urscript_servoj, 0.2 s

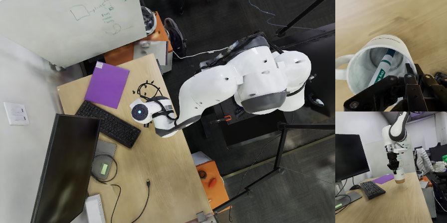R joints -7 34 1 -113 -3 147 19, 609 -58 136, 0 0 -100, 41 91 0, 7. Camera 519 29 1126, -3 -8 -100, -95 31 0
servoj([-0.1219, 0.5930, 0.0245, -1.9760, -0.0451, 2.5665, 0.3322])
rq_move(234)

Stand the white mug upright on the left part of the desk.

servoj([-0.1247, 0.5846, 0.0286, -1.9800, -0.0407, 2.5607, 0.3293])
rq_move(254)
